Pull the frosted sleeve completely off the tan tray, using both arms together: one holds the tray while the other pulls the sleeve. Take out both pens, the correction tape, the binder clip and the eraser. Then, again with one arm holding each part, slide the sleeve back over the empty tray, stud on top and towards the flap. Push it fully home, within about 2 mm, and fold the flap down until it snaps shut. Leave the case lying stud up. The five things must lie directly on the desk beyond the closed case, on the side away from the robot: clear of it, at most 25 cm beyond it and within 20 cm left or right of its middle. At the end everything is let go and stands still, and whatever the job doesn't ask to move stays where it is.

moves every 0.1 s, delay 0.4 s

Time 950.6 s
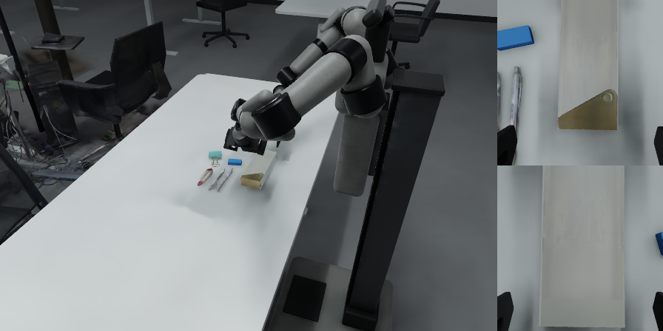C536 R516699557483586452406500533089e589600602 L499683522518587547595498468089e514598426

R500488504
R500490504
R500491503
R499491502
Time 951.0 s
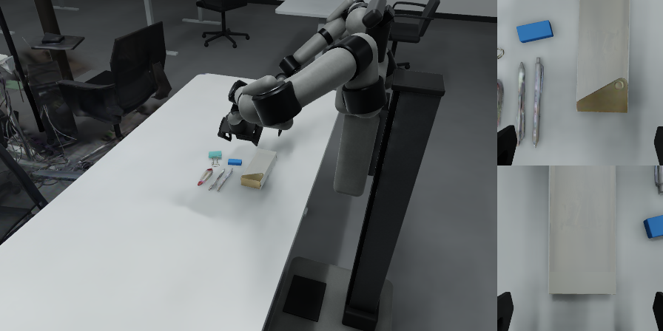C536 R517692561484587453406501534089e594594601 L496676522515589543595500468089e514593428

R499491502
R499491502
R498492503
R498494502
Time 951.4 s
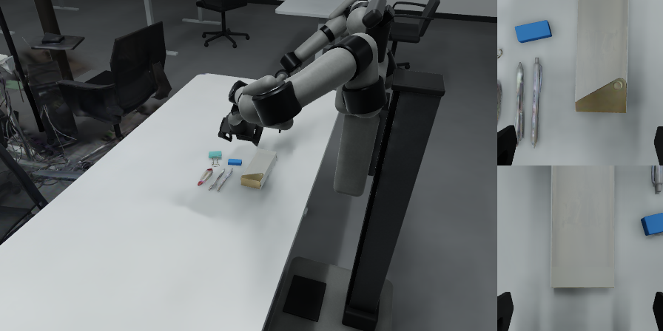C536 R517689563484587453406501534089e595592601 L496676522515589543595500468089e514593428

R498495501
R498496501
R498496501
R498496501
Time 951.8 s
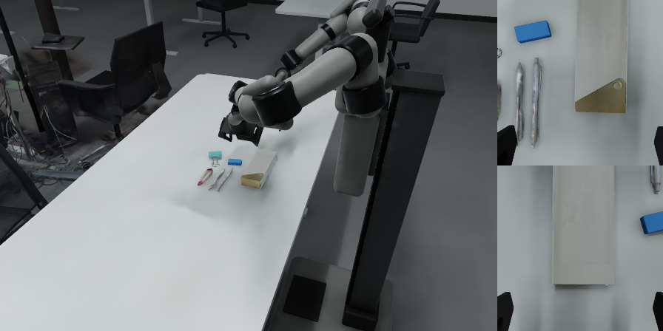C536 R518688563484587453406501534089e596591600 L496676522515589543595500468089e514593428

R498497501
R499498501
hold
hold
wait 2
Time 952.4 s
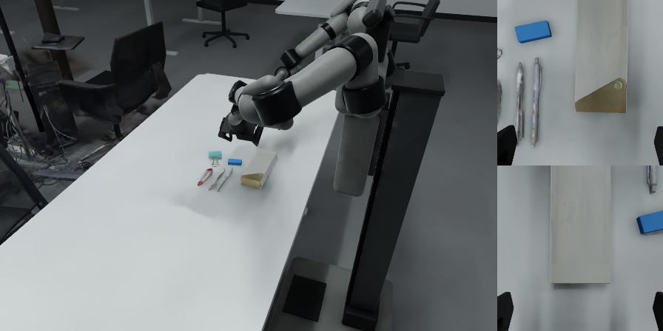C536 R517687563484587453406500534089e596590600 L496676522515589543595500467089e514593428

hold
hold
hold
hold
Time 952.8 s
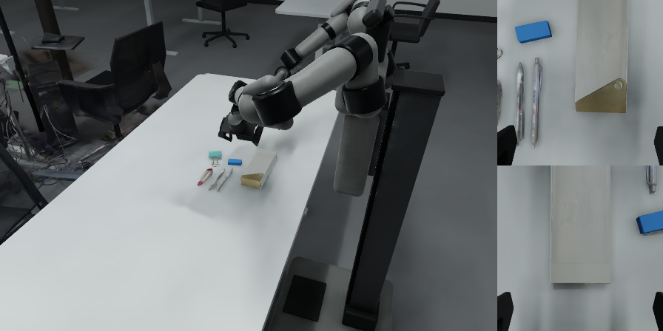C536 R517687563484587453406500534089e596590600 L496676522515589543595500467089e514593428

hold
hold
hold
hold
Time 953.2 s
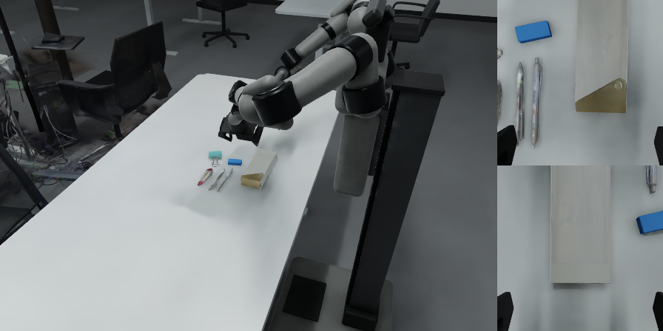C536 R517686563484587453406500534089e596590600 L496676522515589543595500467089e514593428

hold
hold
hold
hold
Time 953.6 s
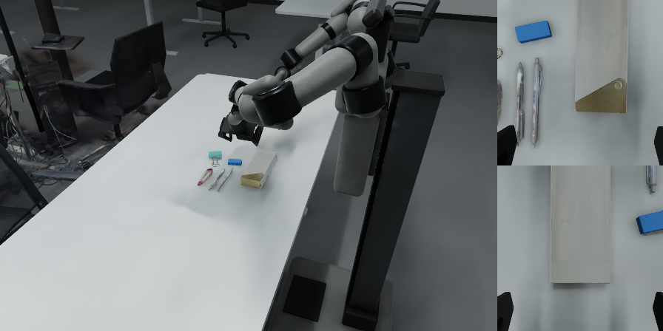C536 R517686563484587453406500534089e596590600 L496676522515589543595500467089e514593428

done
